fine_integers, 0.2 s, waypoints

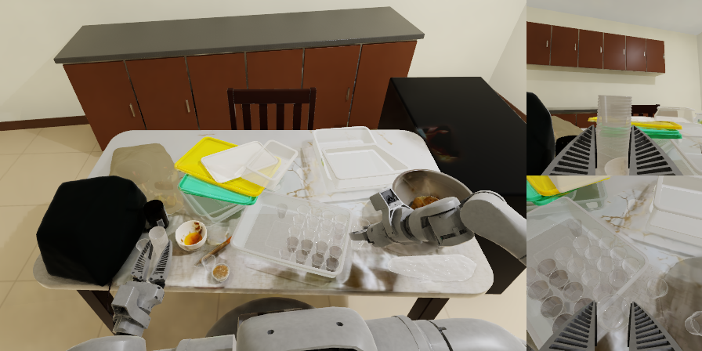R 452 -273 129, 55 21 -81, 35 -94 0, 41. L 465 301 144, 95 -25 18, -26 -97 0, 44. Camera -112 41 914, 73 -5 -68, -9 -100 -3
45247,-27306,12867,-28410,-5107,-9257,4140,46544,30138,14377,18792,-2504,22517,4404

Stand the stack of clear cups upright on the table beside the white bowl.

45237,-27298,12862,-28412,-5101,-9268,4059,45560,30323,12747,19081,-2458,22267,4012
